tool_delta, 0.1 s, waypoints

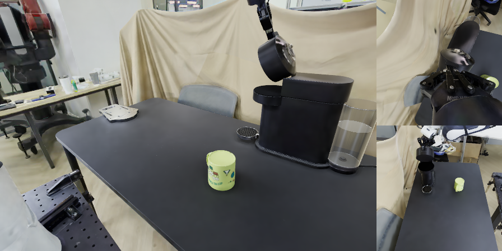R 273 52 745, 43 89 16, -27 29 -92, 1. Camera 472, -3 45 89, 100 6 0

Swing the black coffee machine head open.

R517496472500501500501
